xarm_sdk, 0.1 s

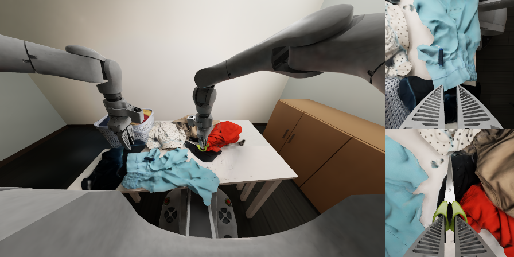R 265 -34 117, 16 -6 -98, 83 -53 17, 19. L 164 352 211, 0 9 -100, -100 0 0, 25. Base. Camera -237 26 583, 83 2 -56, 2 -100 -1
right.set_servo_cartesian([264.9, -33.6, 117.3, 170.1, -2.1, 57.9])
right.set_gripper_position(131)
left.set_servo_cartesian([164.4, 352.3, 210.8, 179.9, 4.9, -89.9])
left.set_gripper_position(178)
base.move(0.0, 0.0, 0.0)

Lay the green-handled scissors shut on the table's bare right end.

right.set_servo_cartesian([266.1, -32.4, 119.2, 169.9, -2.2, 58.1])
right.set_gripper_position(62)
left.set_servo_cartesian([164.2, 352.6, 210.8, 179.9, 4.9, -89.9])
left.set_gripper_position(182)
base.move(0.0, -0.1, 0.0)
